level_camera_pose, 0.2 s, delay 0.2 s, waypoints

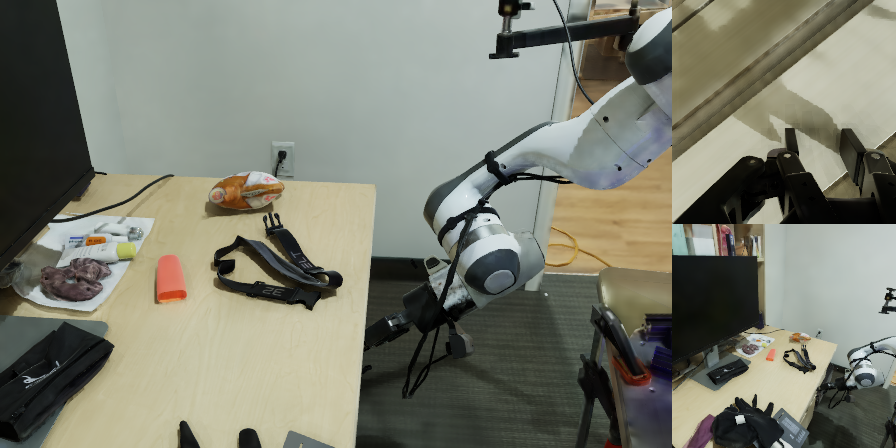R 33 802 927, -84 53 -12, -28 -62 -73, 36. Camera 631, 0 51 86, 100 0 0
R508701482416553488472438427036

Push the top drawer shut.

R500703483412547492474437427036
